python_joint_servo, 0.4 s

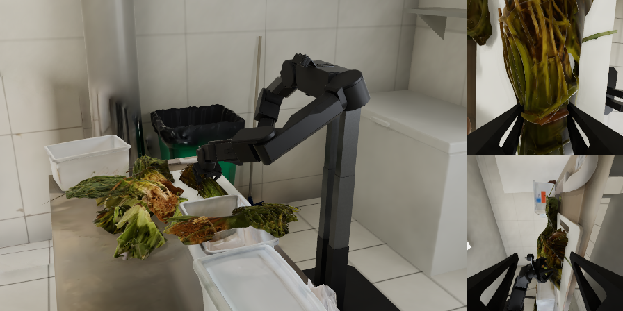R joints 5 58 61 -99 -118 43 -54, 299 -311 80, 100 0 0, 0 0 -100, 85. L joints 63 -5 -91 59 61 -27 -50, 465 -97 37, 2 -38 -93, -100 -8 1, 60. Camera 987 1685 833, -32 -88 -34, -94 34 0
right.servo_j([0.084, 1.020, 1.059, -1.734, -2.063, 0.758, -0.942])
right.gripper.move(0.085)
left.servo_j([1.105, -0.091, -1.592, 1.034, 1.061, -0.470, -0.873])
left.gripper.move(0.060)

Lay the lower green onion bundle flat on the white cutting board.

left.servo_j([1.110, -0.090, -1.594, 1.032, 1.065, -0.472, -0.876])
left.gripper.move(0.092)
